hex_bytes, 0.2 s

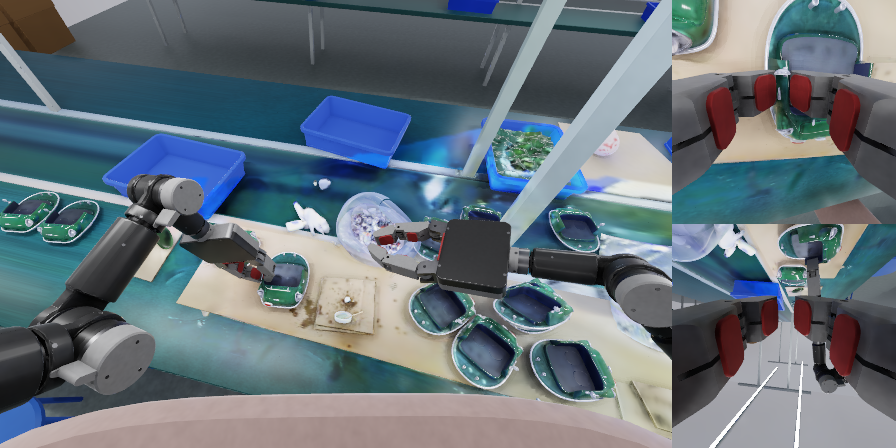R 93 545 366, -85 37 37, -39 4 -92, 21. L -199 766 398, 32 94 9, 94 -31 -13, 14. Base. Camera 808, 1 79 61, 100 -1 0

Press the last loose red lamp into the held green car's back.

800800800800800800CEB80F8007FE7F98097FDBD0800800800
